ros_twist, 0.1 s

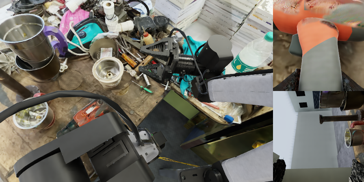R 344 -49 264, 24 97 0, -5 1 -100, 84. L 202 95 45, 60 54 -60, 64 -77 -5, 43. Camera 73 25 633, 43 -10 -90, -14 -99 4

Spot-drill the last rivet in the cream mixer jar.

right_twist: {linear: {x: 0.000, y: 0.000, z: 0.000}, angular: {x: 0.00, y: 0.00, z: 0.00}}
right_gripper: {position: 0.084}
left_twist: {linear: {x: -0.008, y: -0.002, z: -0.036}, angular: {x: -0.06, y: 0.07, z: 0.06}}
left_gripper: {position: 0.000}
